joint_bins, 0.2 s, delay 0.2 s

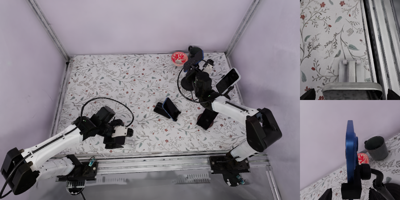R joints 29 96 57 23 29 41, 467 -238 221, 97 -3 -22, -15 -83 -54, 47. L joints -46 70 46 -43 27 46, 131 156 114, -7 -56 -83, -99 13 -1, 94. Camera -107 32 971, 46 -3 -89, -4 -100 1

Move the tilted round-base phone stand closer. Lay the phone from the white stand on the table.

128 128 128 128 128 128 128 128 128 128 128 128 128 255
